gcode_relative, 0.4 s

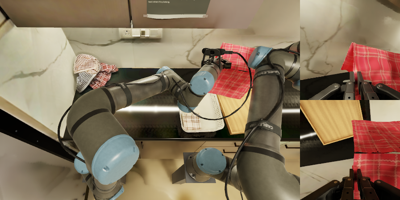R 398 -560 413, 45 -6 -89, 18 98 2, 9. L 432 -336 413, 77 -52 -37, -42 -85 33, 9. Camera -136 2 996, 50 0 -86, 0 -100 1

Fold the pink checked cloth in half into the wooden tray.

T1 G91 G1 X8.5 Y-18.5 Z0.1 A0.4 B-0.4 C1.5 S0.0
T2 G91 G1 X2.7 Y-17.8 Z0.3 A-0.5 B0.2 C1.2 S0.0
